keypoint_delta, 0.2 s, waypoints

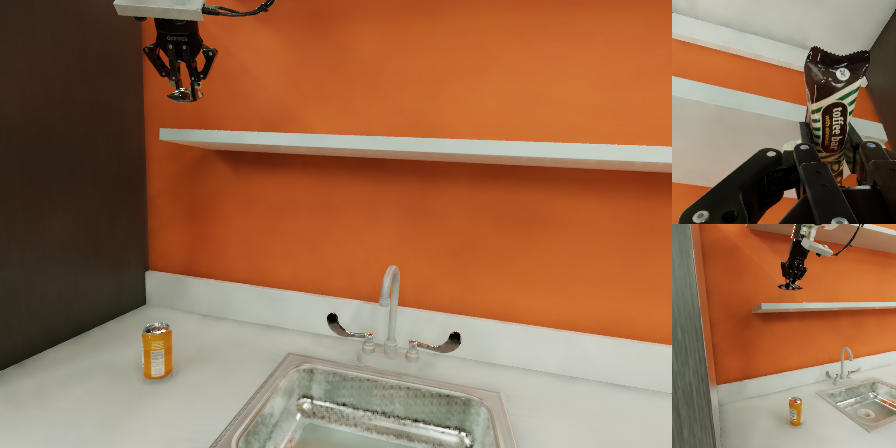R -305 -125 795, -1 90 43, -100 1 -5, 25. Camera 453, 1 16 99, 100 -5 0

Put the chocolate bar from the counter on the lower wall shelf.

R511495537477500499526499503
